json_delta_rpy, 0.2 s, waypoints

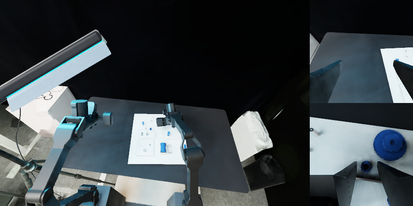R 504 -133 34, 48 11 -87, 22 -97 0, 33. L 352 253 287, 78 1 -63, 2 -100 0, 86. Camera -44 -67 861, 66 4 -75, 7 -100 1

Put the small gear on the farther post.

{"right": {"position": {"x": -0.1, "y": 0.0, "z": -0.1}}, "left": {"position": {"x": 0.0, "y": 0.0, "z": -0.1}, "rotation": {"roll": 0.0, "pitch": -0.1, "yaw": 0.0}}}
